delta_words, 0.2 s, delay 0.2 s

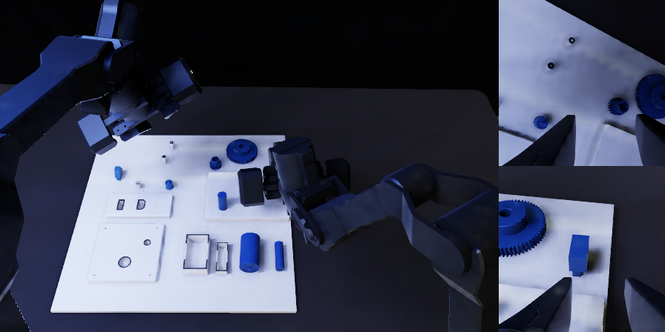R 65 651 555, -11 49 86, 99 -1 13, 27. L -155 529 557, 15 85 51, 86 -36 35, 29. Camera 705, 0 76 65, 100 0 0

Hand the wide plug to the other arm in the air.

R left 8 down 6 away 6 tipaway 1 L right 0 open 1
